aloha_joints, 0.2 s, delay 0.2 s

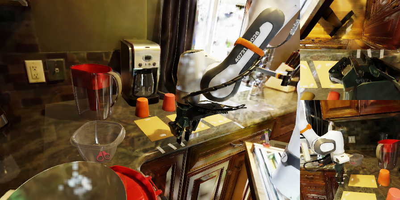R joints 2 -6 -2 -157 -5 151 45, 392 -2 17, -1 -2 -100, 66 75 -2, 32. Camera 326 593 416, 31 -87 -37, -94 -35 4
[0.028, -0.113, -0.032, -2.742, -0.088, 2.637, 0.789, 0.38]

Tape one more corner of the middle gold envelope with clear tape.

[0.029, -0.099, -0.026, -2.747, -0.052, 2.665, 0.775, 0.37]
